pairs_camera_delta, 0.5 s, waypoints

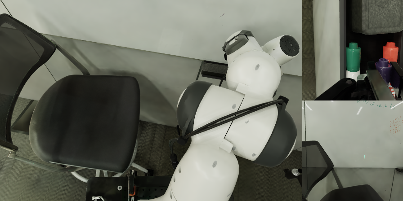R 401 -129 1032, -5 11 99, 19 -97 12, 17. Camera 992, 1 -46 -89

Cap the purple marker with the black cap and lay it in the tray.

rotation rx=-0.1 ry=-0.1 rz=+0.0 grip=+15
